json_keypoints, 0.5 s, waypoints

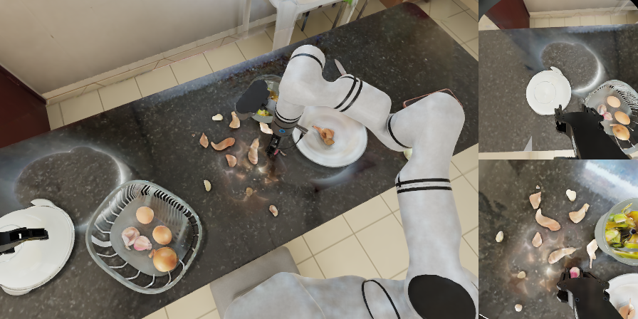R 383 -199 16, 0 0 -100, 51 -86 0, 28. L 376 403 143, 8 4 -100, -3 -100 -4, 61. Camera 180 11 645, 32 -15 -93, -43 -90 0
{"right": {"points": [382.6, -199.4, 136.1, 370.5, -178.3, 16.1, 394.8, -219.5, 16.0]}, "left": {"points": [367.1, 397.9, 263.0, 375.2, 362.1, 141.7, 377.6, 442.9, 145.1]}}

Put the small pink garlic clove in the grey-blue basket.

{"right": {"points": [367.0, -142.7, 179.6, 364.0, -131.2, 59.8, 370.2, -150.2, 59.5]}, "left": {"points": [367.2, 397.9, 263.0, 375.2, 361.7, 141.7, 377.5, 443.6, 145.1]}}
